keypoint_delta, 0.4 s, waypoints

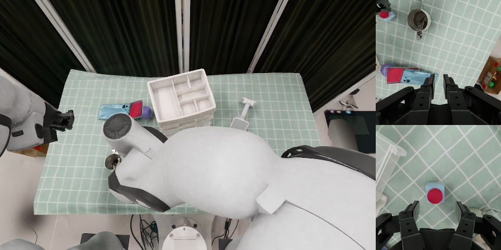R -167 762 173, -2 100 -1, -69 -2 -73, 55. L -365 560 223, -4 99 16, -96 0 -28, 15. Camera 848, 1 93 38, 100 -1 0

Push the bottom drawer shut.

R522395499502499498508502504 L500500500
